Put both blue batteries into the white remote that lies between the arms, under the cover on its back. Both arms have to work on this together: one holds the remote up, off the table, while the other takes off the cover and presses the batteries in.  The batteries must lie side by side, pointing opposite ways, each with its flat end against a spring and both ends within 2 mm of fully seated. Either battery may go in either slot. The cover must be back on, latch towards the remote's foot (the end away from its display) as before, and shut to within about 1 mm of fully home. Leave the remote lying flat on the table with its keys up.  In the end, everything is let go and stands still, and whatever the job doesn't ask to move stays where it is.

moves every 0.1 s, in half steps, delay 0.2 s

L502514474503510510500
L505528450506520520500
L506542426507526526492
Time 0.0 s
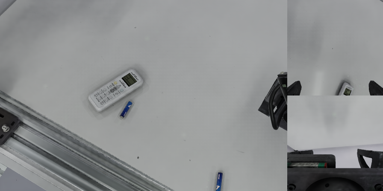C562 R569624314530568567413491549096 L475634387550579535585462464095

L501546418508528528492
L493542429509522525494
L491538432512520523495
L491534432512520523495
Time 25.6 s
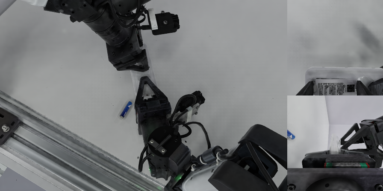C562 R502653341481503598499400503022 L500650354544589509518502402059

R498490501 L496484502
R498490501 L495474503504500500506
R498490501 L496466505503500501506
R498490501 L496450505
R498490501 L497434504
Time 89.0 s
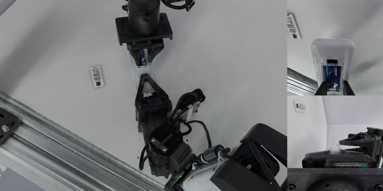C562 R502651342481502598501400502022 L501649351499599486598503518022

L504488495
L503492496
L501496497
L502496499
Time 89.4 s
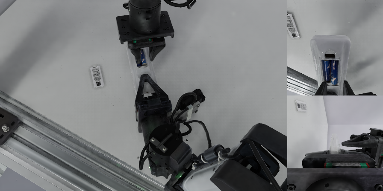C562 R502652342481502598501400502022 L502647351500599486598502518022

hold
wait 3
L500500500501500497485
L500500500501500497485
L500500500501500497492
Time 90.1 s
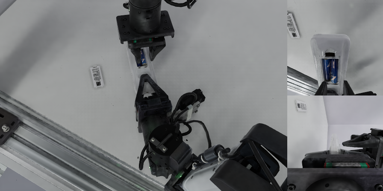C562 R502652342481502598500400502022 L502647351500599486598502518022

hold
hold
L500506500
L497512499
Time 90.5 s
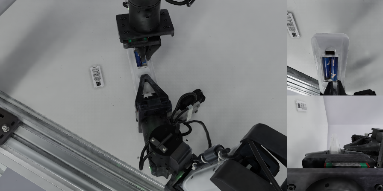C562 R502652342481502598500400503022 L502646351501599487598501518005

L497514499
L497514499
L500512500
L500512500
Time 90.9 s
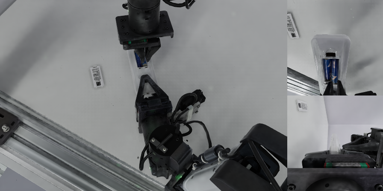C562 R502652341481503598500400503022 L502647351501599487598501518005

L500512500
L500510504
L499508507
R498496501 L498508510
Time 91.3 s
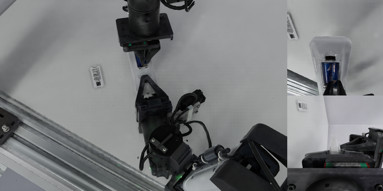C562 R502652341481503598500400503022 L502649351501599487598501518005

R498496501 L497508511
R498496501 L496510509
R498496501 L496512509
R498496501 L498516508
R498494501 L497520506
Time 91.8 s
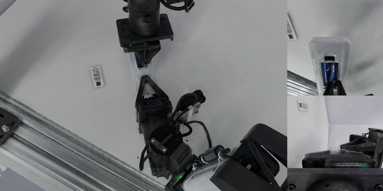C562 R502653341481503598500400503022 L502649351502599487598500518005

R498492501 L497518506
R498492501 L497522506
R499488503505500504490 L497526506
R499488503505500504490 L497526506
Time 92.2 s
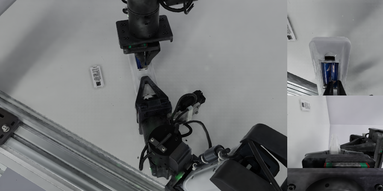C562 R502654341481505598498400504022 L502650351502599487598500518005

R498488501505500504490 L497524506
R498486501505500504490 L497520506
R498486501505500504490 L497520506
R499486503505500504490 L497520506
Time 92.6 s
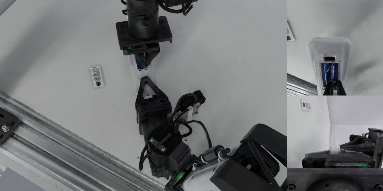C562 R502654341481505598498400505022 L502651351503599487598499518005

R498488501505500504490 L497520506
R498488501505500504490 L497518506
R498488501505500504490 L497516506
R499486503505500504490 L498516505
R498486501505500504490 L497514504
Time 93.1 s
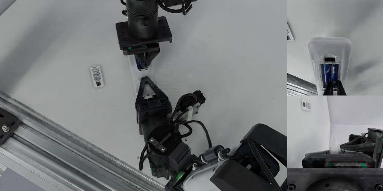C562 R502654341481505598498400505022 L502651351504599486598499518005

R498486501505500504490 L497514504
R498488501505500504490 L496514505
R499488503505500504490 L497514504
R498488501505500504490 L497512504
R498488501505500504490 L497510504
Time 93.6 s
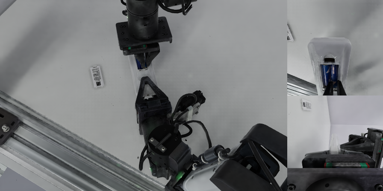C562 R502654341481505598498400505022 L502652351504599486598499518005

R498488501505500504490 L497510504
R499486503505500504490 L497508504
R498484501505500504490 L497508504
R498486501505500504490 L496508505
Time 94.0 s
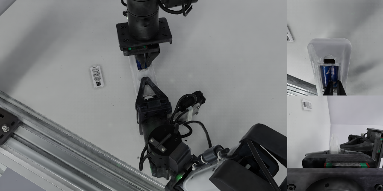C562 R502654341481505598497400505022 L502652351503599485599499517005

R498484501505500504490 L496508505
R499484503506500506490 L497508504
R499486503506500506490 L497508504
R498486501506500506490 L497508504
R498486501506500506490 L497508504
R498486501506500506490 L497508504
R501484502506500506490 L496506505
R498484501506500506490 L497498504
R498484501506500506490 L497488504
R498484501506500506490 L497480504
R501484502506500506490 L497470504
R500484500506500506490 L497460504
R500488500 L497454504
R499496498 L497442504
L498430501
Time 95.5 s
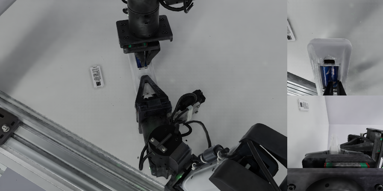C562 R502652342481503598499400503022 L502650351502599485598500517005

R501512497 L473434510501500502508
R503522496492500493490 L447440519502500499508
R501532497490500490490 L422458528504500500514
R503532496490500490490 L403462531508500498509
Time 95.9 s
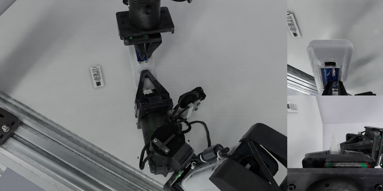C562 R502648342482497598505400498022 L501645352500599485598502518010

R509530500491504491490 L409462524510502497506
R518528504491508491490 L412482522513502500510
R518526504491506491490 L430498522513504495509
R520526503492508493490 L427508525515502499505
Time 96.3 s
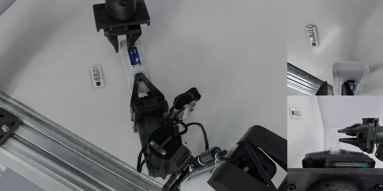C562 R499649340477498597504400498022 L489646357499599486598503519023

R522518504494508497490 L424522532518498504509
R525506505498512501490 L418534537519496510509
R511504499 L444532528517500502506
R491504491500494500490 L476526522518504491500
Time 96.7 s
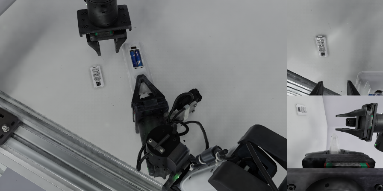C562 R501652342481502598500400502022 L479653359498599489598504519035

R480504488500490500490 L492516523519504485500
R479502491499488498490 L500506521520502482500
R483502493499490498490 L510502519516502483500
R486504494499492498490 L519498515513502482500
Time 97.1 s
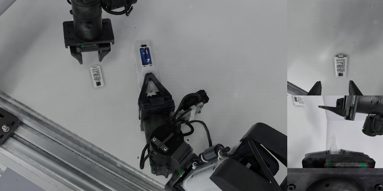C562 R504652342486501599501400501022 L470663361491599492598510519038

R489502497 L523496513509502484500
R492500498 L521494509509500486500
R494502497 L520492507507500487500
R495502498 L517492507506500490500
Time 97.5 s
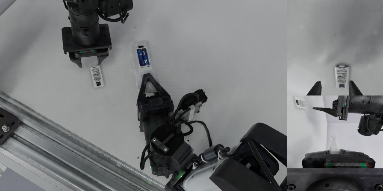C562 R503652342483502598501400502022 L469668362494600496598506518038

R497500499 L514494506504500491500
L514496504505500493500
L512498505503500494500
L511494503503500494500
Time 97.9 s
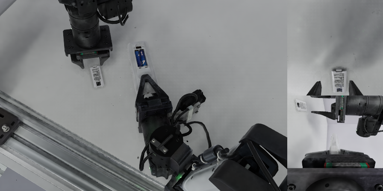C562 R502652341481502598501400502022 L470670363497600498598504518038

L513488502503500494500
L513482502503500494500
L511480503503500494500
L511480503
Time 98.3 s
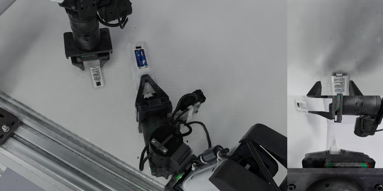C562 R502652341481502598501400502022 L470672363497600498598503518038

L511480503
L510480502
L510480502
L510480502
L508482502
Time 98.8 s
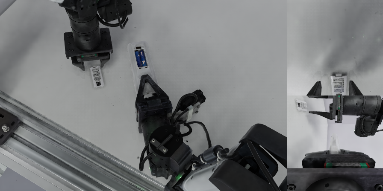C562 R502652341481502598500400502022 L470672363497600498598503518038

L506486503
L506490503
L505496502
hold
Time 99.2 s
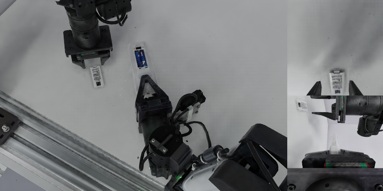C562 R502652341481502598500400502022 L471670363499600499598501518038

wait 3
L499512494498494501500
L501518488498490501500
L501524486498488501500
L501526486498490501500
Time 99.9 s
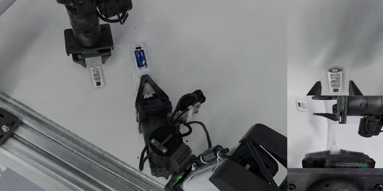C562 R502652341481502598500400502022 L471669363500600499598500519038

L498532488499492503500
L493538490497494504500
L490544490498496505500
L488542491497496506500
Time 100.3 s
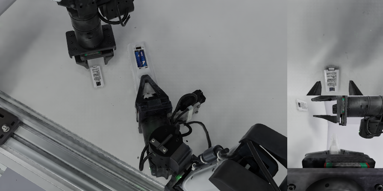C562 R502652341481502598500400502022 L473670363501600500597499522038

L488540491497498506500
L489536492
L488534491
L486532491
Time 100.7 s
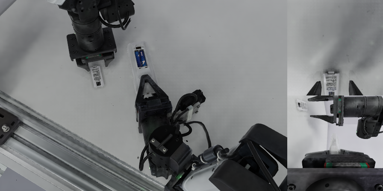C562 R502652341481502598500400502022 L473672362501600500597499524038

L486528491
L486528491498498505500
L485528490497498506500
L485528490497498506500
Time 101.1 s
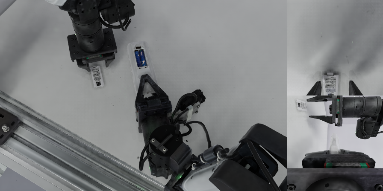C562 R502652341481502598500400502022 L473672363501600500597499524038

L488522491
L494514494
L499504498
hold
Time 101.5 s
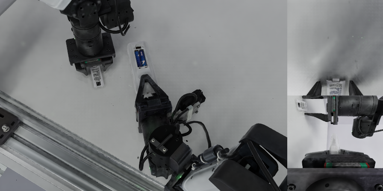C562 R502652341481502598500400502022 L471675362499600499597502524038

hold
hold
L502502499499500498477
L502502499499500498477
L499502498500500500485
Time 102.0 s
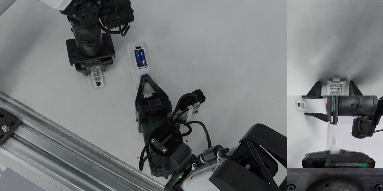C562 R502652341481502598500400502022 L471676362499600499597501525034

L496502497500500500493
L496502497500500500493
L498502496500500500493
L498502496
hold
L496502497
L496502497
hold
L498502496
L496502497
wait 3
L498502496
hold
hold
L496478497
L498452496
L508424498500502500490
L521398500500504500490
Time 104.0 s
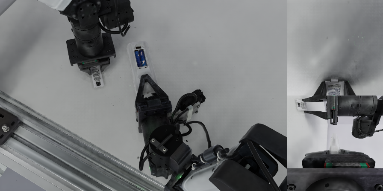C562 R502652341481502598500400502022 L471676362499600500597501525024

L544364506504506495490
L548350504504506495490
L542346498503506501490
L537346496502504504490
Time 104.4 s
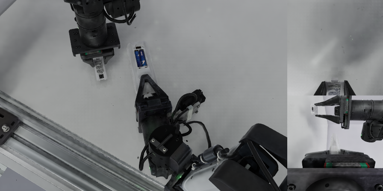C562 R502652341481502598500400502022 L476665362499600500597501523024

L547364495502502508490
L558388494502502512490
L558432494500502516490
L547460495500502516490
